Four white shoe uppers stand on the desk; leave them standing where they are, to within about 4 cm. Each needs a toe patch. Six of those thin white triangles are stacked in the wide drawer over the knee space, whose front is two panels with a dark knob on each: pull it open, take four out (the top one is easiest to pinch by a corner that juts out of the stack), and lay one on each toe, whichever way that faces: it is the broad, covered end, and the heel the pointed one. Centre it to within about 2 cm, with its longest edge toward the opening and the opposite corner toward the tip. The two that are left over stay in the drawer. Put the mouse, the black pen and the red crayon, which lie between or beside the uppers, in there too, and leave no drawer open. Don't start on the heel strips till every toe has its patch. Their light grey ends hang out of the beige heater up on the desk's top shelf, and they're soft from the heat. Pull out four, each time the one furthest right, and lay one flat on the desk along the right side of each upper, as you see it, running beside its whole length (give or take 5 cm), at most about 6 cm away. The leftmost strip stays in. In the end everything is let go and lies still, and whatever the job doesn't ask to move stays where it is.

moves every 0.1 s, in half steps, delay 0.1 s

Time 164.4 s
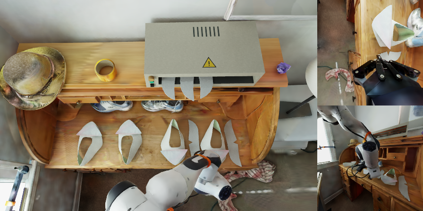C570 R541821282475584549501450586003e479680226

R498510489
R499504492
R499500494
R499496494
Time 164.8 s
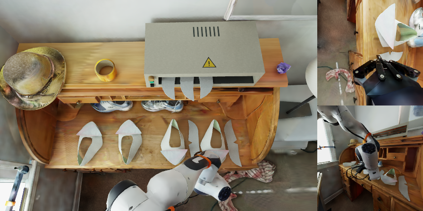C570 R540823281475584549501450587003e480681227

R499496494
R498496496
R498496496
R497496498
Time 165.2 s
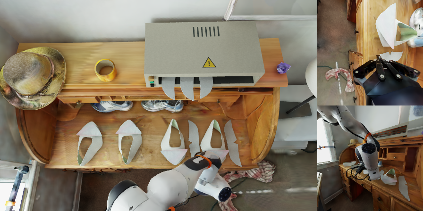C570 R541823280476584549501450586003e480681227

R496496499
R496496499
R496496499
R496496499
R496496499
R497496500
R497496500
R497496500
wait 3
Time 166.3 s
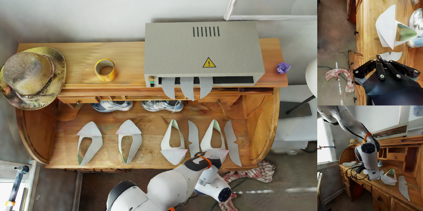C570 R540823280475583549501449586003e480680226

hold
hold
hold
R501500498497500500519
R501500498497500500519
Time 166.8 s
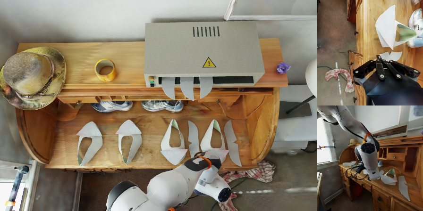C570 R540823280475583549501449586004e480680226

R502498494497500500518
R501496488497500500508
R500460460497500500506
R500426433497500500506
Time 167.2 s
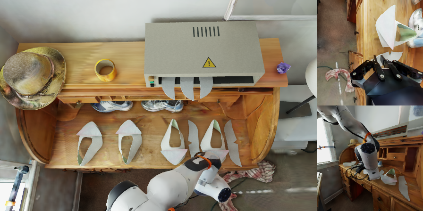C570 R540823280475584549501449586023e480679225

R499382434501496508517
R493348450505492516512
R485328486508488526510
R483326510509486532500
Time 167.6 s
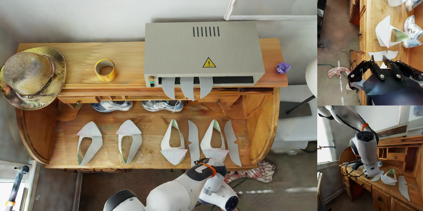C570 R542809272472582549499448586040e478672218

R488334533507488528500
R498344546503490520500
R506354555500494513500
R510358560498498509500
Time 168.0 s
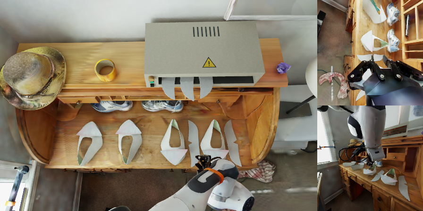C570 R541783277461575553500442581041e475664207

R509360562497498508500
R509360562495498506500
R510360563494498505500
R512362561495500504500
